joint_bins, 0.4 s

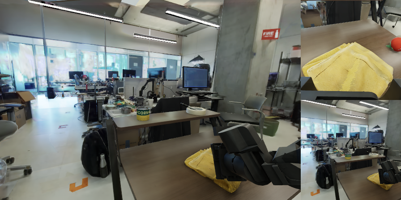R joints 16 158 109 12 42 19, 619 75 32, 76 -48 -44, -48 -87 12, 44. Camera 361 471 342, 90 -40 -18, -40 -92 3

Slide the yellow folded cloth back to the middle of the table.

130 121 126 132 123 127 151
